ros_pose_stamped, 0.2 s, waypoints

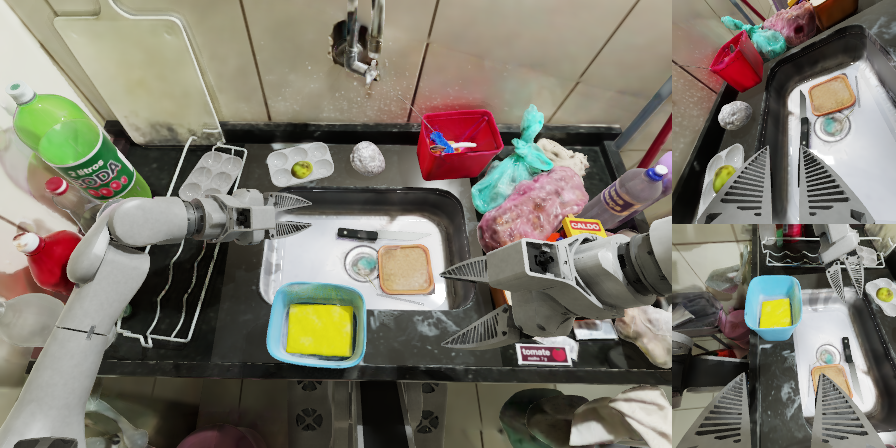R 363 -70 203, 4 47 -88, 100 -9 -1, 92. L 591 171 63, 37 -67 -64, -88 -3 -48, 36. Camera 242 97 735, 44 1 -90, 1 -100 -1
right_pose: {position: {x: 0.3628, y: -0.0701, z: 0.2029}, orientation: {x: -0.717, y: -0.654, z: -0.177, w: 0.165}}
right_gripper: {position: 0.0918}
left_pose: {position: {x: 0.5913, y: 0.1707, z: 0.0629}, orientation: {x: 0.584, y: -0.693, z: 0.416, w: 0.080}}
left_gripper: {position: 0.0360}

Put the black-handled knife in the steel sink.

finished: true
